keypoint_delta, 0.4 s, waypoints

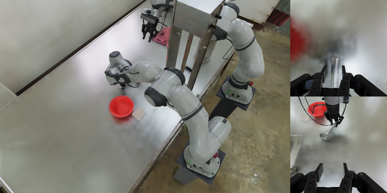R 0 954 1091, -35 82 -45, -79 0 62, 50. L -194 1176 814, 1 100 0, -42 0 91, 38. Camera 1198, -1 85 52, 100 1 0

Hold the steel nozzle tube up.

R500500499504499498497499504 L495506499499499505502499496
